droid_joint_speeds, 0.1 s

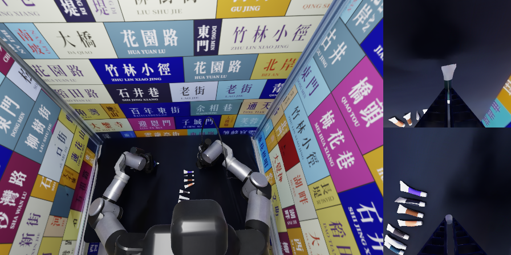R joints -68 -34 56 -69 -71 78 -60, 444 -89 84, 7 18 -98, 25 -96 -16, 10. L joints -42 47 -28 -80 61 72 -28, 482 227 85, 26 -19 -95, 97 8 24, 5. Camera 45 -12 1314, 49 -1 -87, -3 -100 -1

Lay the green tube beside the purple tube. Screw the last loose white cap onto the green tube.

[0.66, -0.33, -0.29, -1.16, 0.09, -0.97, -0.20, 0.96, 1.25, -0.16, 0.40, -0.87, 0.36, -1.46, 0.84, 0.97]
